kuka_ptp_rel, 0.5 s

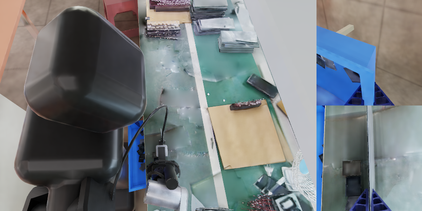R joints -32 -58 65 -129 -49 51 -107, 189 -45 58, 1 57 -82, 100 0 1, 5. L joints 44 20 -8 -111 56 46 -73, 81 173 -67, 25 -46 -85, -8 87 -49, 11. Camera 158 -204 948, 3 43 -90, 100 -7 0

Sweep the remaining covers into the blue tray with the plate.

R: PTP_REL {A1 5.57, A2 -1.07, A3 1.54, A4 -5.64, A5 8.06, A6 0.71, A7 3.15}
R: GRIP(3.7)
L: GRIP(0.0)
